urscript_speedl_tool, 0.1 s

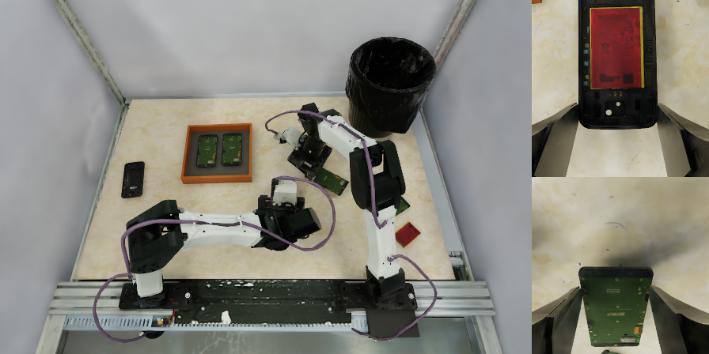R 123 925 544, -15 99 6, 55 3 84, 63. L 11 883 376, 5 61 79, 100 1 -8, 70. Camera 966, -3 87 49, 100 4 0

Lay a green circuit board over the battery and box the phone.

speedl(in_tool([0.010, -0.068, -0.075, -0.27, -0.01, 1.16]), a=5) # right
rq_move(107) # right
speedl(in_tool([0.000, 0.000, 0.000, 0.00, 0.00, 0.00]), a=5) # left
rq_move(85) # left
